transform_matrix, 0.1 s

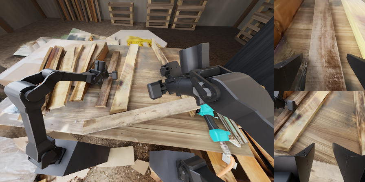R 316 -181 229, 63 31 -72, 44 -90 0, 35. L 560 195 39, 80 4 -60, 5 -100 1, 86. Camera 49 -88 536, 58 5 -81, 9 -100 0
right matrix: 0.645 0.440 0.625 0.316 0.317 -0.898 0.305 -0.181 0.696 0.001 -0.718 0.229; gripper: 0.035
left matrix: 0.597 0.055 0.800 0.560 0.042 -0.998 0.038 0.195 0.801 0.011 -0.598 0.039; gripper: 0.086

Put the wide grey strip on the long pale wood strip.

right matrix: 0.645 0.440 0.625 0.316 0.316 -0.898 0.305 -0.181 0.696 0.001 -0.718 0.229
left matrix: 0.598 0.054 0.799 0.565 0.038 -0.999 0.039 0.195 0.800 0.007 -0.600 0.022; gripper: 0.084
